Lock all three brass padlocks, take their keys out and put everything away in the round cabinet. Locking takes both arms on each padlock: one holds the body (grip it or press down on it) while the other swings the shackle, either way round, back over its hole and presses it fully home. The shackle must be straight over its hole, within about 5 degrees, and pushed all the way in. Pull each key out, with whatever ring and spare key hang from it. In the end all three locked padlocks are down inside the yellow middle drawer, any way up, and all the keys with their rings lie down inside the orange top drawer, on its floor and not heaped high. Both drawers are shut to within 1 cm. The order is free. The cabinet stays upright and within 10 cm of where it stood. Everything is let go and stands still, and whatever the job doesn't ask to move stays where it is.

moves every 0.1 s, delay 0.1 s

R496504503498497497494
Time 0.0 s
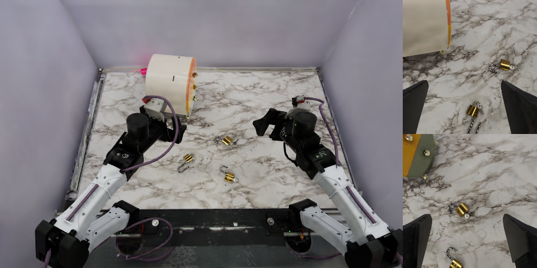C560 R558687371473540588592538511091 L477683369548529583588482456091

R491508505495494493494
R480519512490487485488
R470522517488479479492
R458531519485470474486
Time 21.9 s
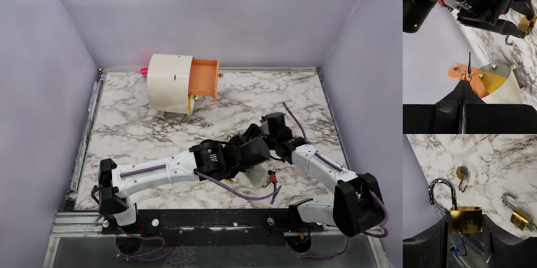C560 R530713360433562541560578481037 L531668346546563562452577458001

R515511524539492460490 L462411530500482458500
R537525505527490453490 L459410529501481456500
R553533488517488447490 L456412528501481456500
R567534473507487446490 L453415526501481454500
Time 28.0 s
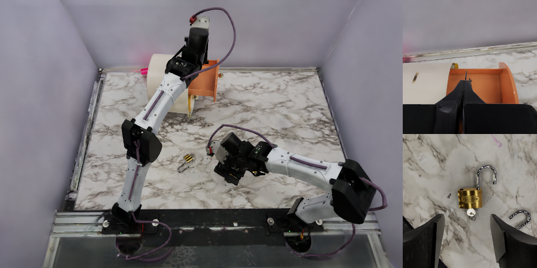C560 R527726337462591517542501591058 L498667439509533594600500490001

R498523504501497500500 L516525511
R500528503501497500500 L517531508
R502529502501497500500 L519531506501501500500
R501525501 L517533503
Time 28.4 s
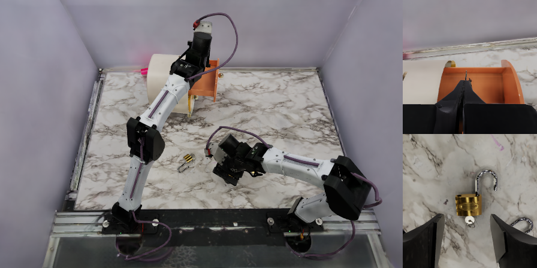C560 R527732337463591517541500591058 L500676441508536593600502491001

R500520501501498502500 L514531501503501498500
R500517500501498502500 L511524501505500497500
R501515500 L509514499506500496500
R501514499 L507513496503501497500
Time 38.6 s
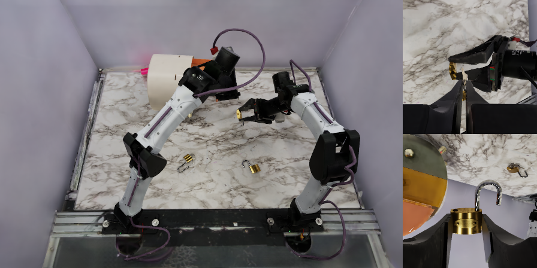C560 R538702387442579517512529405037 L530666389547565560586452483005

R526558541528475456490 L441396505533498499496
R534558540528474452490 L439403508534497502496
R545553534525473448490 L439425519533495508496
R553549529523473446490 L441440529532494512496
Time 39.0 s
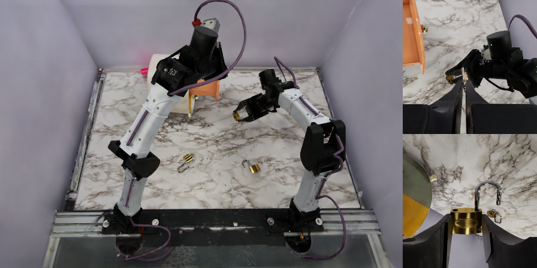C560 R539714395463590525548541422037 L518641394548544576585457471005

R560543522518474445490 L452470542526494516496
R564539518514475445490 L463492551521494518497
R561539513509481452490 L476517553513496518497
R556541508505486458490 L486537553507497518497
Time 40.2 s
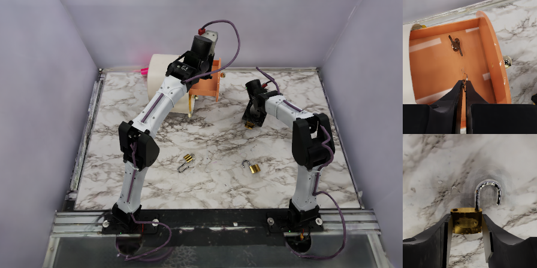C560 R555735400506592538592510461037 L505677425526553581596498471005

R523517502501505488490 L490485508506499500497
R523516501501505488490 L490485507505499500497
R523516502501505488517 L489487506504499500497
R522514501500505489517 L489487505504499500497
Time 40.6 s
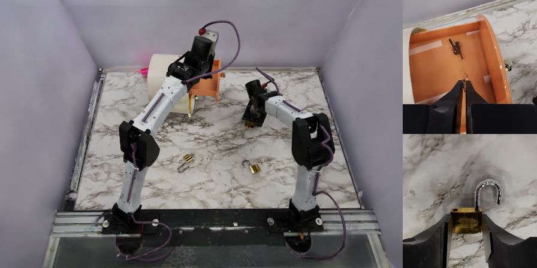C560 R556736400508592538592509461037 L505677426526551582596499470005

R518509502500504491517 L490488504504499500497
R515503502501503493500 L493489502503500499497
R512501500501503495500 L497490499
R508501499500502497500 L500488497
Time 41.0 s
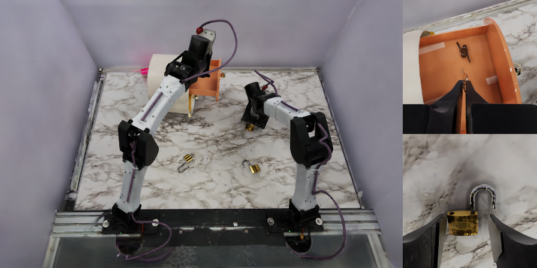C560 R559739400515591539591503459053 L503677428524550583596501472005

R504500498 L501488496
R502495499 L501488496
R501490499 L501488496
R501479499 L501491497
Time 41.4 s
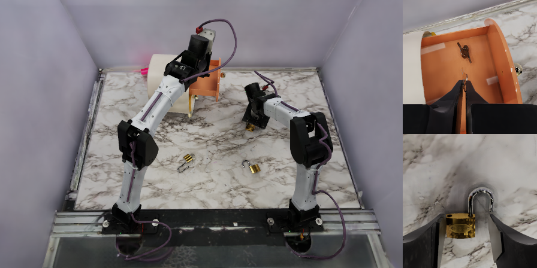C560 R560739400517591539591501458053 L502675428525549583596501472005

R500469499 L501496498
R500462500 L502500499
R499460501 L502503500
R499467499 L502503500
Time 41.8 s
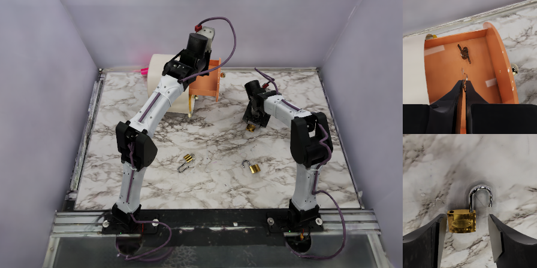C560 R560735400518591537591499458053 L502673427525548584596500471005

R499472499 L501503500
R499477499 L501503500
R499479501502500502500 L501503500
R498479502503500502500 L501502500
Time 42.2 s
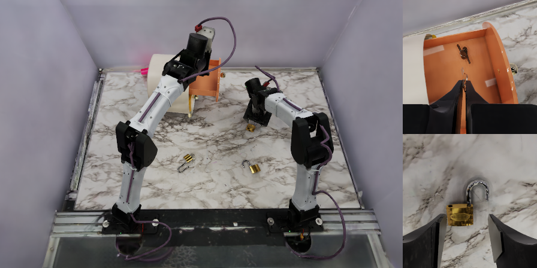C560 R560733399519592535591498458053 L502673427526548584596500471005

R498479503504500503500 L501502501
R498480504504500503500 L500502501
R498486503503500502500 L500502501
R498495502 L500502501
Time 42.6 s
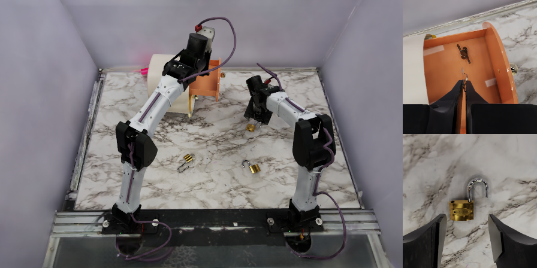C560 R560728400518591538591500458053 L502673427526548584596500471005

R499503499 L501502500
R499506497 L501502500
R499505498 L500502501
R499505498 L500502501
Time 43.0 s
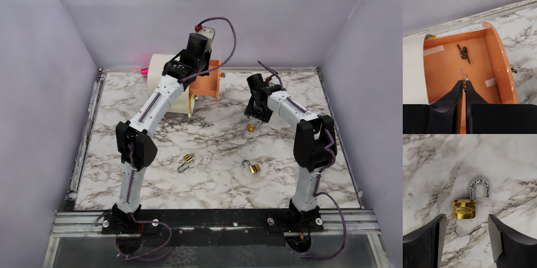C560 R560726401517590540591501458053 L502673427526548584596500471005

R499505498 L500502501
R499505498
R500505498 L500502500
R500505499 L500502500
R500505499 L500503500
R500505499 L500502500
R500505499 L500502500
R501504499 L500502500
R501504499 L500502501
R500504499 L500502501
R500504499 L500502500
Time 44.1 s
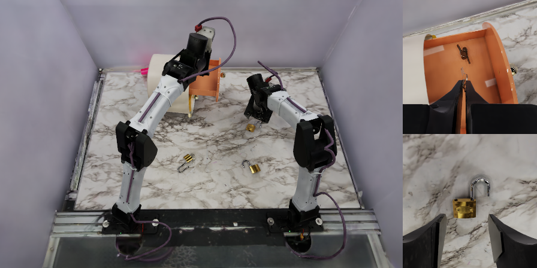C560 R560727400517591539591501458053 L502673427526548584596500471005

R500502500 L500502500
L500503500
L500503500
L500503500
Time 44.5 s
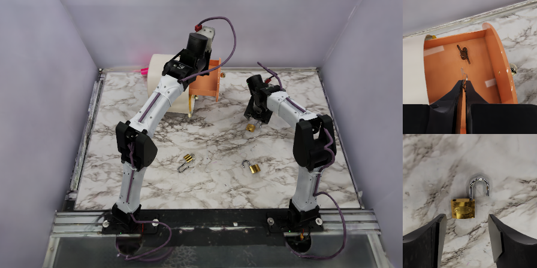C560 R560728400517591538591500458053 L502673427526548584596500471005

L500503500
L502503504
L504504508
R500499501 L507509513
R499499500500499500500 L508514514
R495499491496493501500 L508522511
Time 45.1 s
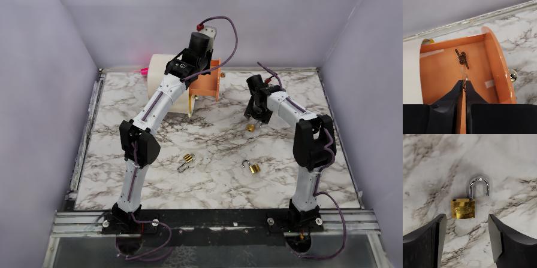C560 R560728400517591538591500458053 L504675430526548584596500471005

R492499483492487502500 L508527508500499500497
R485498465485474504500 L507526504
R480496450479464506500 L505527503
R475491437476454509500 L504514502504499498497
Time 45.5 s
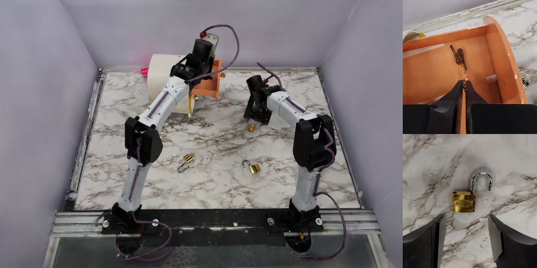C560 R558729396511594533595500468053 L506687433525552582596501471005

R472485429475449511500 L503505499504499498497
R468478426477444515500 L501506496
R467472427479442518500 L500506494
R467470431482442521500 L499506492
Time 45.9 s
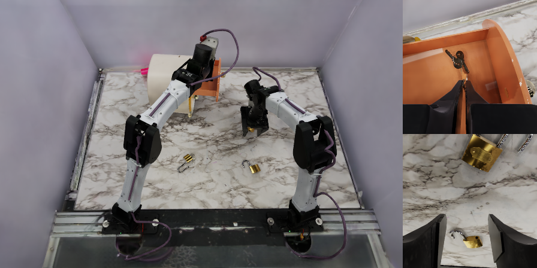C560 R551728380492599511599507511053 L507688435526546585596500471005

R467469434484442523500 L499506491
R464468441488442525500 L499506491497499502497
R461466446491442527500 L498506490497499502497
R456466456496442529500 L498506490497499502520
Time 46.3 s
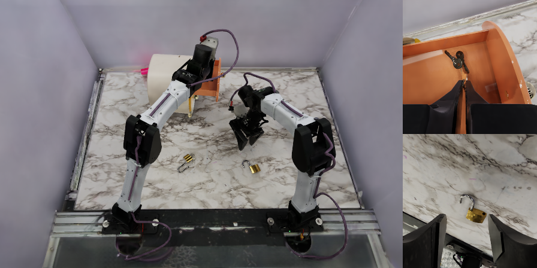C560 R542724365475596486578529556053 L507689435526546585596500471005

R453469463499442530500 L498506491497499502520
R448478471503443529500 L498500492497499501517
R445487477505443527500 L500482498
R438499485509444524500 L499465499502500498500
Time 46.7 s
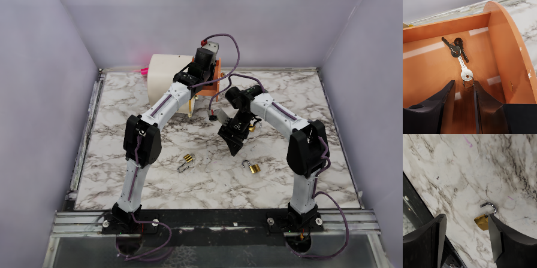C560 R529717357464589472529540587053 L506693433524550583596501472023

R433505491513445522500 L498452498503500498500
R427512498517449519500 L497441497504500497500
R423516502521452517500 L494445494504500498500
R428517505521460514500 L492463491
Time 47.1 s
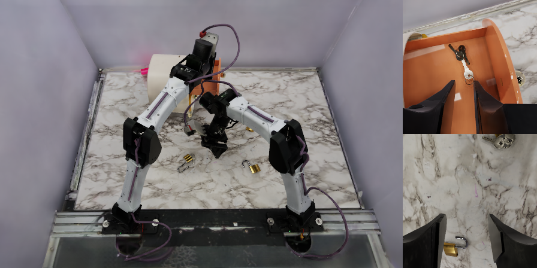C560 R508721356465587464475528593053 L505680431524549584596500472023

R435517508522467511500 L491480489
R454511508518477508500 L492489491
R468505507514484506500 L493484492
R483499505508490504500 L495479496504500497500
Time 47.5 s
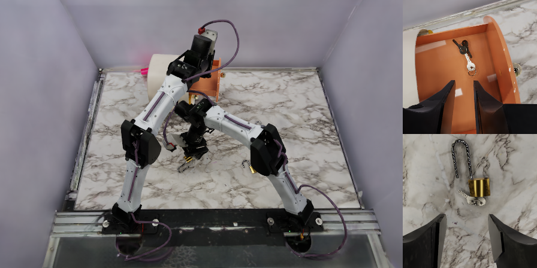C560 R490727357467590470445508583053 L503678428523552582596502472023

R490496503505494503500 L497476499505500497500
R493495500503496502500 L499476502506500496500
R495496497501497501500 L499478503506500496500
R495496496501497501500 L499477503506500496500
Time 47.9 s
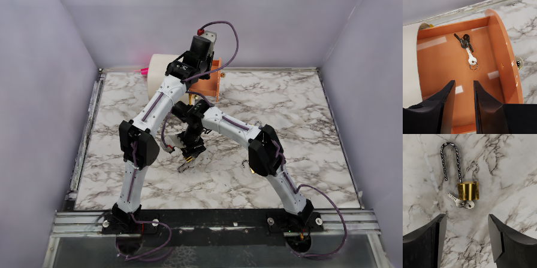C560 R488728359467591473442503581053 L502678427523554581596502472023

R495496496500497501500 L499478503506500496500
R496497495500497501500 L500478503506500496500
R497498496 L500481504505500497500
R500499496 L501487504504500497500
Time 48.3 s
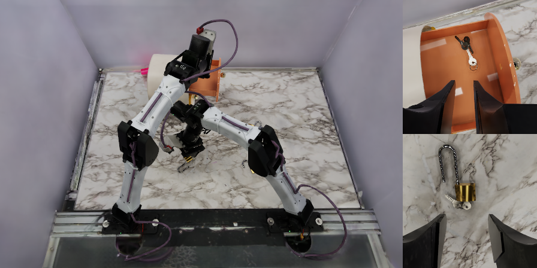C560 R486727359466591474440501580053 L502675426523551583596501472023

R501500497 L501494504503500498500
R501500498 L502496503
R501500498 L502498502
hold
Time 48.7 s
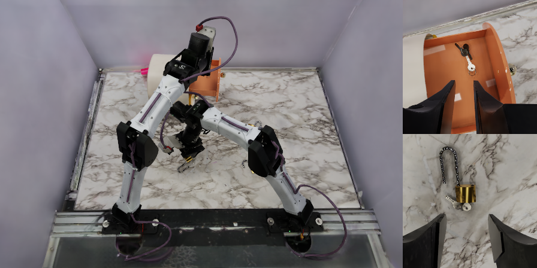C560 R486727359466591474439500580053 L503672427524548584596500472023

L500503499
L500503499
L500503499
L499503499
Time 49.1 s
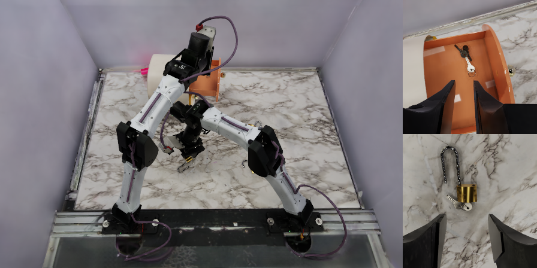C560 R486727359467591474439501580053 L503672427525547585596500472023

L499503499
L499503499
L500502499
hold
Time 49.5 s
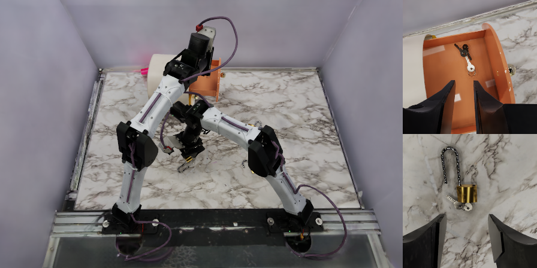C560 R486727358467590474439501580053 L503672427525548584596500472023

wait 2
R499504499
R498508498500499500500
R496516496
R496524494499497500500
R495529494499497500500
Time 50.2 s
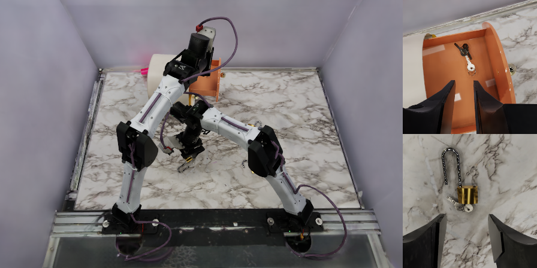C560 R486728358467590473439502579053 L503673427525548584596500472023

R495530496
R495526500
R496522501
R496517502502498502500
